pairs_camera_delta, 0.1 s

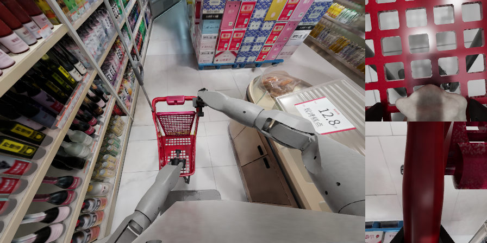R 120 -124 909, -2 16 99, -100 2 -2, 24. L -36 342 963, 4 30 95, 100 4 -5, 78. Base. Camera 1414, -1 -53 -85

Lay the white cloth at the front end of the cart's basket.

R: position x=+0 y=+0 z=+0 grip=-10 | L: position x=-3 y=-2 z=+1 rotation rx=+0.1 ry=-0.2 rz=+0.1 grip=+3 | base forward=+0 left=+0 turn_left=+0.0
